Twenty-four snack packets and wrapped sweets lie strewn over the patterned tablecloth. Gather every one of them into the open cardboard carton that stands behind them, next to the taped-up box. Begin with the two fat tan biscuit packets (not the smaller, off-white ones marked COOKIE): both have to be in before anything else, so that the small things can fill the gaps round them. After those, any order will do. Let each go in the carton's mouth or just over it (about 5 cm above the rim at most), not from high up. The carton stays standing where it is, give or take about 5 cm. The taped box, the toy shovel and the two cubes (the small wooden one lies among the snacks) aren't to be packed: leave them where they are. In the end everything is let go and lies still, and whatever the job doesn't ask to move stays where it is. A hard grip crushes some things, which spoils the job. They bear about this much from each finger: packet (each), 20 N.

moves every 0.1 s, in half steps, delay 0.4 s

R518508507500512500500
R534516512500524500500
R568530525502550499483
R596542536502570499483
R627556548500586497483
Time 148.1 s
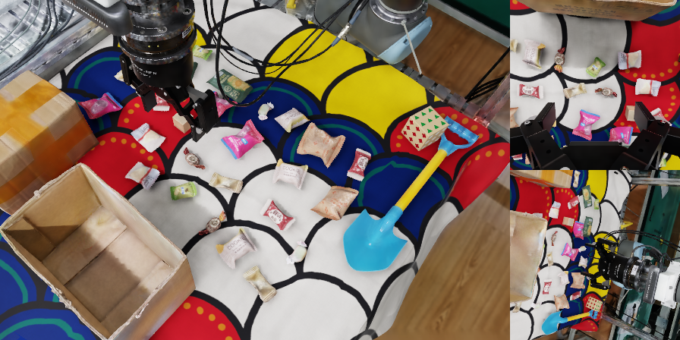C560 R475637346499600497582499443088

R651568558500594497490
R669576565500598497494
R678582568502600499500
R682584570502602499500
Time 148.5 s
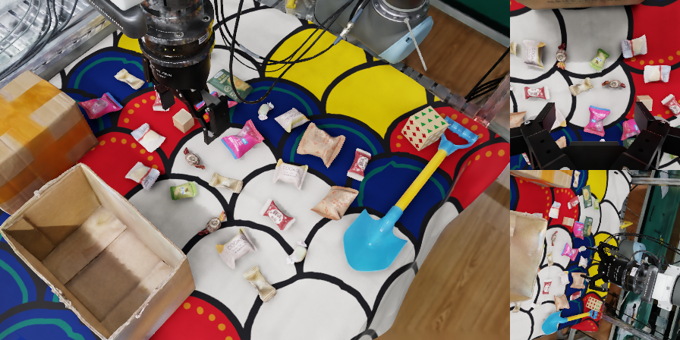C560 R484641349499600498568499427077

R684584571502602499500
R684588571502604499500
R684590571502604499500
R665594565502604499500
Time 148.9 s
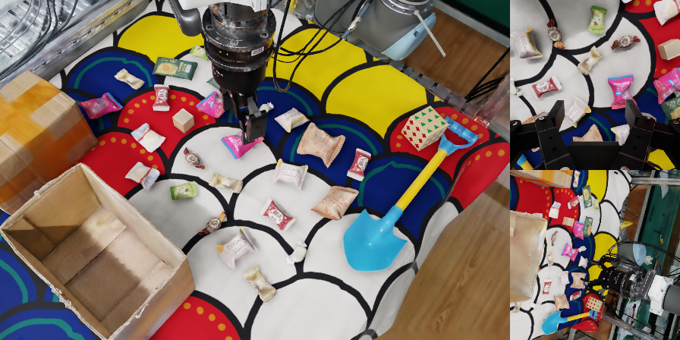C560 R504650356500600499533499406071

R644594558502602499500
R608588545503588500500
R578578532501572502500
R547556520501550502500
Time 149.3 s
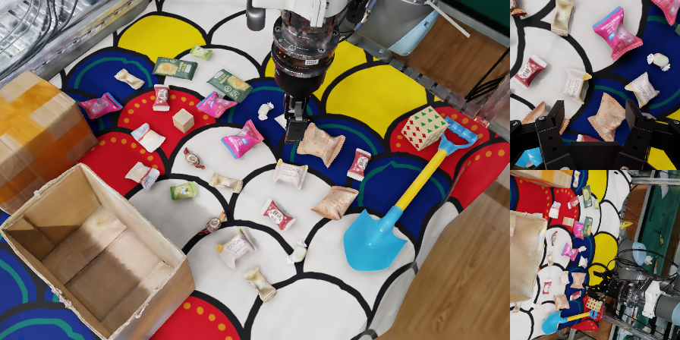C560 R527660364500600500490500401071

R525536511500530500500
R512520506500516500500
R505510504500508500500
R503504500
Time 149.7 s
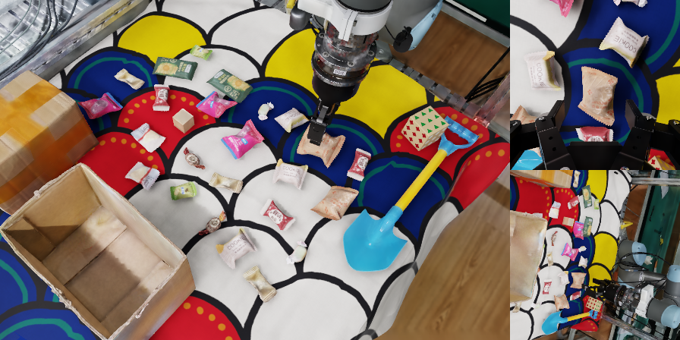C560 R539671369500600500456500410071

hold
hold
hold
hold
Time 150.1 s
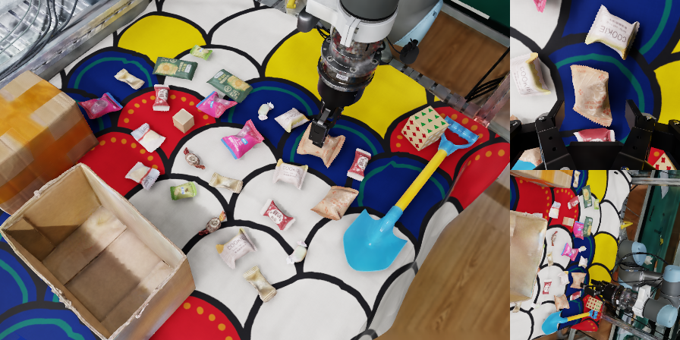C560 R541673370500600501450501413071

hold
R499524498
R499546498
R498564497
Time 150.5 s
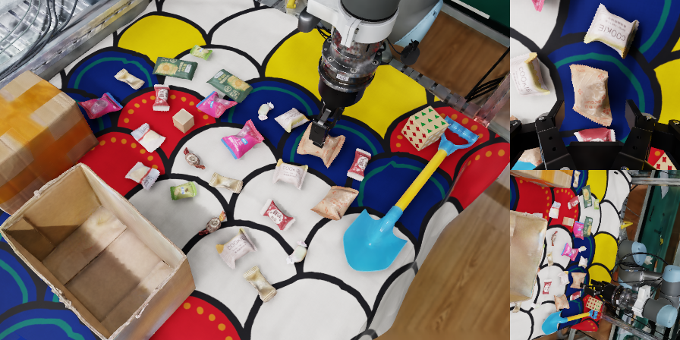C560 R541674370500600500449500414071

R498572497
R498562497
R499548498
R499530498500500500478
R500518500500500500478
R500510500500500500472
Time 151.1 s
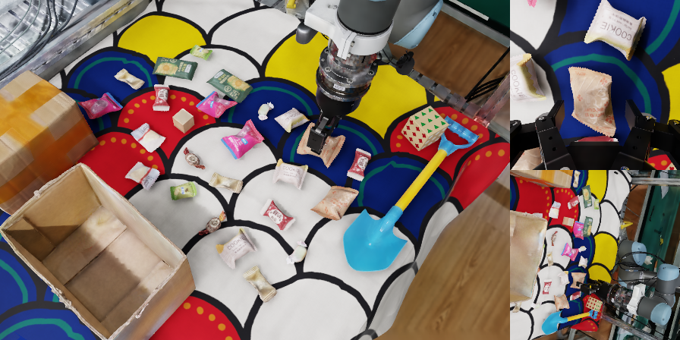C560 R541681370500600500449500414071

R500506500500500500472
R500504500500500500483
R500502500500500500494
R498488501
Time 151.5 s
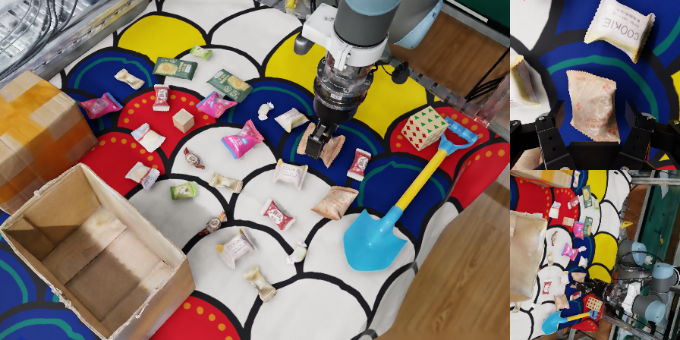C560 R541684369500600500449500414060

R498476501
R497444500
R495414496
R494386495
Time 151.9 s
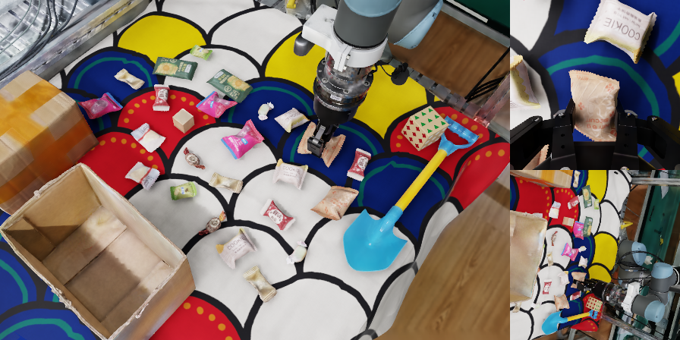C560 R541684369500600500449500414043

R492366493
R492372493
R494382495
R495416496
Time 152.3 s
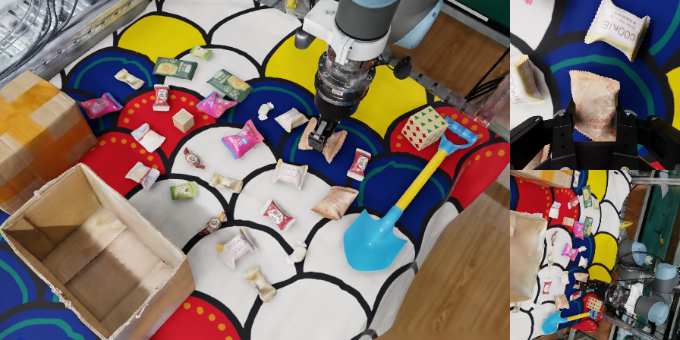C560 R540676369500600500449500414043

R498444497
R499468498
R499482498
R500488500
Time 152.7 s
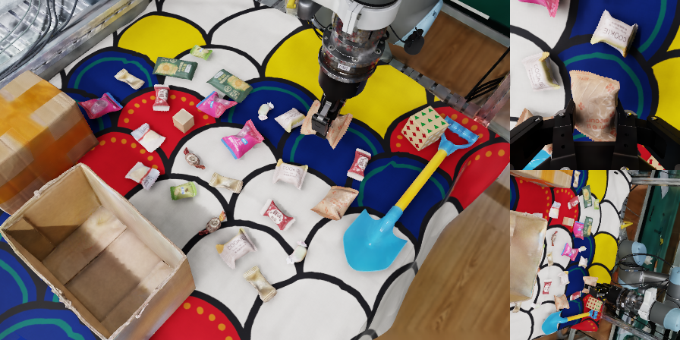C560 R539663369500600500449500414043

R500492500
R500494500
hold
hold
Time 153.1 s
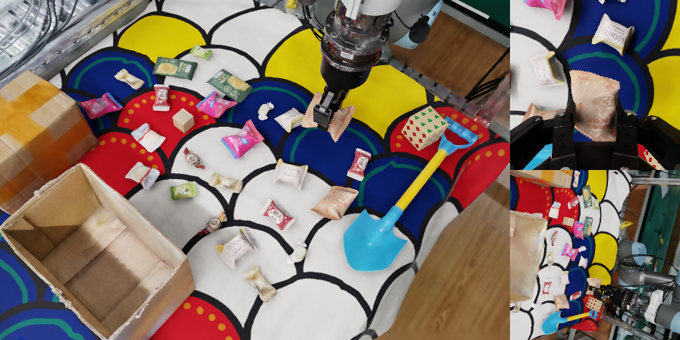C560 R539660368500600500449500414043

hold
hold
hold
R499476498498500501500
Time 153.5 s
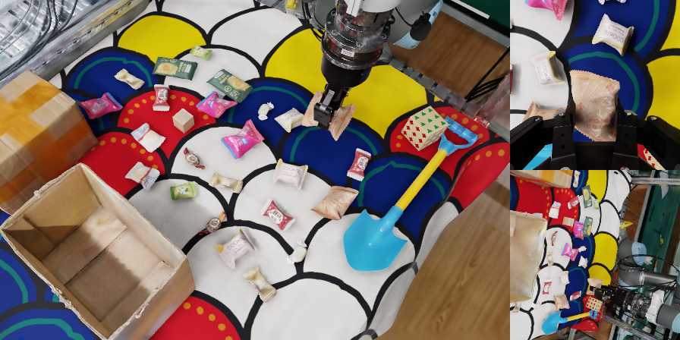C560 R539659368500600500449500414043

R496452498
R487406489495500504500
R477370482495500504500
R445356456494500505500
R418350432494500505500
R383382405495500504500
R356414382495500504500
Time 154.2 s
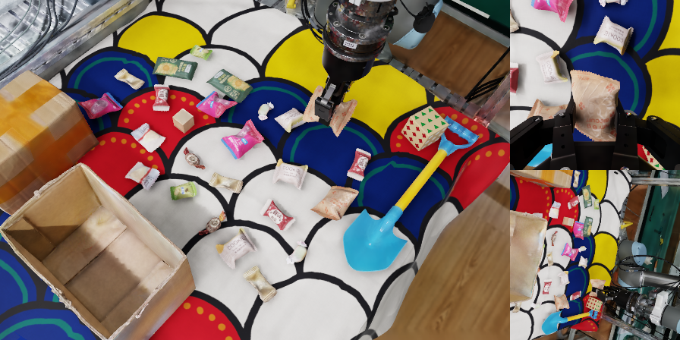C560 R539652368499600499449499414043

R337448366495500504500
R328474356495500504500
R321488351494500505500
R319496348494500505500
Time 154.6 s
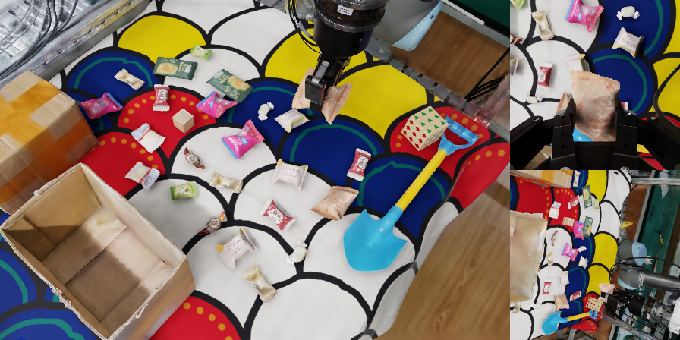C560 R528635359497600496449495414043

R316500347494500505500
R316502347492500503500
R316504347492500503500
R316504347494500502500
